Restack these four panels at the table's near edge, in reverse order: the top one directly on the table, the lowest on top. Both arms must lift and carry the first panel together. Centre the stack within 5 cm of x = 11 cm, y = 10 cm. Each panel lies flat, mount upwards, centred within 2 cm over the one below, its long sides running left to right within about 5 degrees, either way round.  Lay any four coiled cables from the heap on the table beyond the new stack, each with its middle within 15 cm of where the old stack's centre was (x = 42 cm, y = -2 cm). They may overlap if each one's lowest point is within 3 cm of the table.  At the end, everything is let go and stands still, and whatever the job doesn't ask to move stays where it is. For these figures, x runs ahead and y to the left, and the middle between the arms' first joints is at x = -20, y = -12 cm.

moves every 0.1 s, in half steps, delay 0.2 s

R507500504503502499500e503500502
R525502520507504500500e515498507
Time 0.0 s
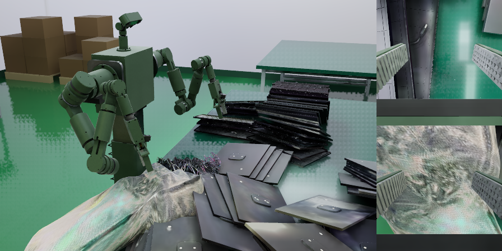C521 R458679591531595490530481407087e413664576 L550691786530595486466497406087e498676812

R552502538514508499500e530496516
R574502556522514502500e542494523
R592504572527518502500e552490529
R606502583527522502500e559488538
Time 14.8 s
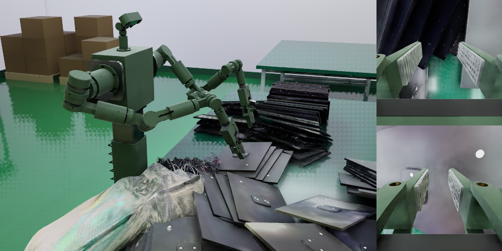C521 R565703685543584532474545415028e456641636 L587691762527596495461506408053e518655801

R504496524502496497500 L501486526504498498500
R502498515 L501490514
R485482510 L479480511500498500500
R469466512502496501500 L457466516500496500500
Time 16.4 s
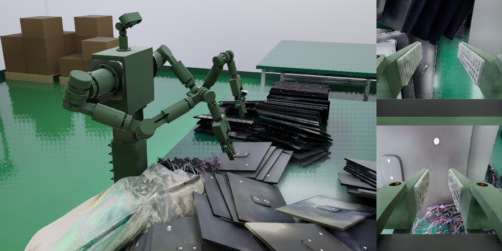C521 R549700662534592519468531411028e454646624 L576680770527596499466508406053e518655801

hold
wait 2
L505524468495502504500e490506485
L511580397482510515500e471520452
L502622349473514521500e454526433
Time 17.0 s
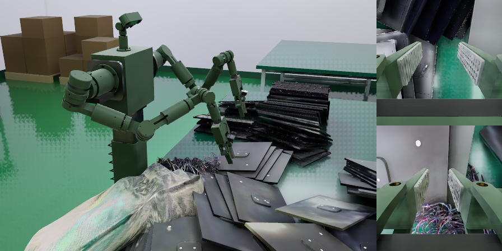C521 R548700661533592519467530411028e453647622 L577683767526596497465506406053e516656798

L488604376478512517500e460520446
L489546449491506506500e481508477
L496508491
hold
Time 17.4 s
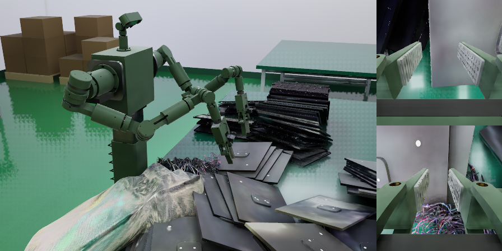C521 R548700661533592519467530411028e453647622 L577701745515597481458489410053e510659790

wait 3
R502506501497500501500 L501510498
R503510502 L504520498498500503500
R505510503 L504522498
R503508502497500501500 L503516499
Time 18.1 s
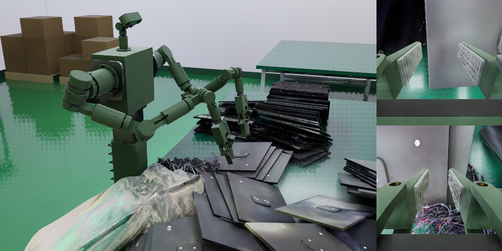C521 R549701661533593517466529410028e454646622 L577703744514597481459488410053e510660789

R502512501 L501516498
R503514502 L501516498
R502514501e496508514 L500514500
R501512498e496508514 L500512500
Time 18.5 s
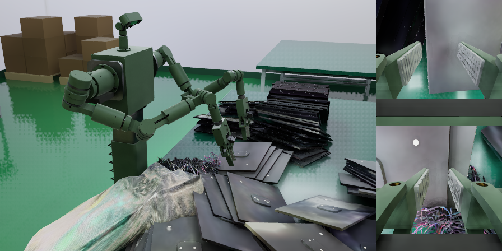C521 R550704662533593516466528410028e454646624 L578707744514597480459488410053e509661790

R502512501 L503512499
R502510501 L503512499
R500508500 L500510500
R500508500 L500508500
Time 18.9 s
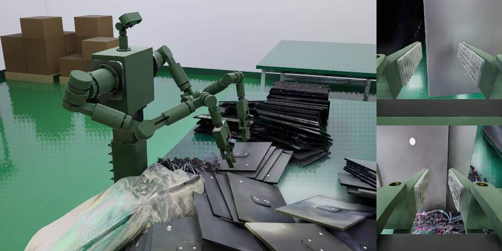C521 R550706662533593516466528410028e453647625 L578709743514597480459488410053e509662790

R503508499 L501508498
R503508499 L501508498
R500506500 L500506500
R500506500 L500506500
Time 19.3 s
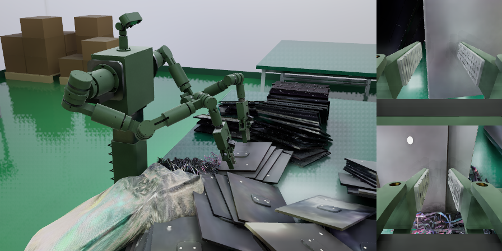C521 R550708661533593516466528410028e453648626 L578711743514597480459488410053e508662791

R500504500 L500506500
R500504500 L500504500
R501504498 L502504501
R501504498 L502506501
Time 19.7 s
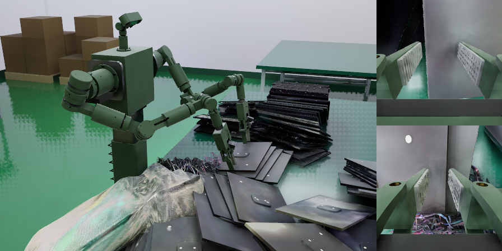C521 R550709662533593516466528410028e453648626 L578712743514597480459488410053e508662791

R500506500 L500506500
R500506500 L500504500
R502504501 L500504500
R502504501 L500506500
